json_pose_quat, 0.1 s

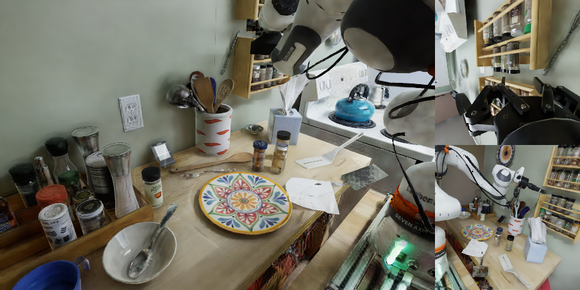R 606 -168 447, 68 -70 -22, 72 69 2, 69. Camera 24 616 467, 64 -62 -46, -69 -73 3
{"arm": {"position": [0.606, -0.168, 0.447], "rotation": [0.579, 0.310, 0.715, -0.239], "gripper": 0.069}}

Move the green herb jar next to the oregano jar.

{"arm": {"position": [0.617, -0.180, 0.444], "rotation": [0.577, 0.311, 0.717, -0.239]}}
